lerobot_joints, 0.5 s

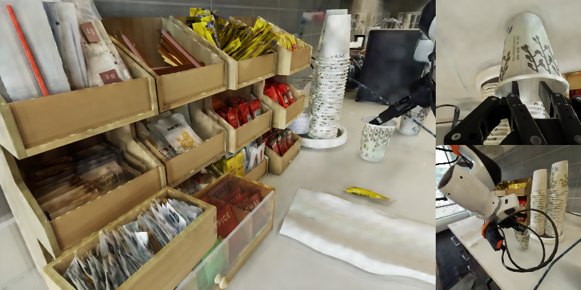R joints -15 1 -16 -138 91 168 -104, 488 -330 112, 67 -15 -73, 22 98 0, 33. Camera 410 501 375, 56 -71 -42, -79 -61 -2
{"j1.pos": -15.3, "j2.pos": 0.6, "j3.pos": -16.1, "j4.pos": -137.5, "j5.pos": 90.6, "j6.pos": 167.8, "j7.pos": -103.8, "grip.pos": 37}

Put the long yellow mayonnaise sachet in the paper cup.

{"j1.pos": -15.3, "j2.pos": 0.5, "j3.pos": -16.4, "j4.pos": -137.4, "j5.pos": 92.6, "j6.pos": 166.7, "j7.pos": -106.7, "grip.pos": 38}
